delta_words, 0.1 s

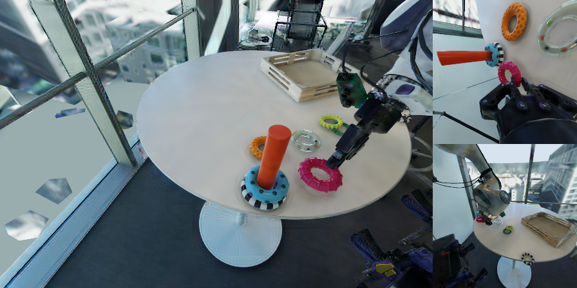R 274 387 313, -60 68 -43, 57 73 38, 27. Camera 438, 0 71 70, 100 0 0

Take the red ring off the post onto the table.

R left 3 down 15 away 8 tipaway 1 cw 1 tipright 1 close 27
